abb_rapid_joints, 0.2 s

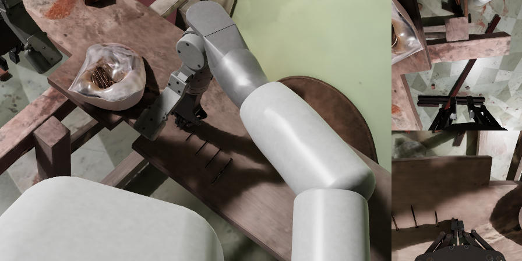R joints 90 -6 -118 -36 14 -28 70, 524 -2 10, 0 0 -100, 37 93 0, 2. L joints -121 46 135 -78 -25 -4 -75, 480 326 111, 0 -1 -100, -90 43 0, 18. Camera -5 -7 876, 52 -3 -86, 24 -96 17
T_ROB_R: MoveAbsJ [90.0,-5.7,-118.4,-36.2,13.5,-28.3,69.6], vmax, fine, tool0;
T_ROB_R: g_MoveTo 1.6;
T_ROB_L: MoveAbsJ [-120.5,45.8,134.8,-78.2,-24.7,-3.5,-74.7], vmax, fine, tool0;
T_ROB_L: g_MoveTo 17.6;

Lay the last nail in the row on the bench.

T_ROB_R: MoveAbsJ [89.8,-6.1,-118.4,-35.1,13.5,-28.9,69.7], vmax, fine, tool0;
T_ROB_R: g_MoveTo 0.0;
T_ROB_L: g_MoveTo 18.4;
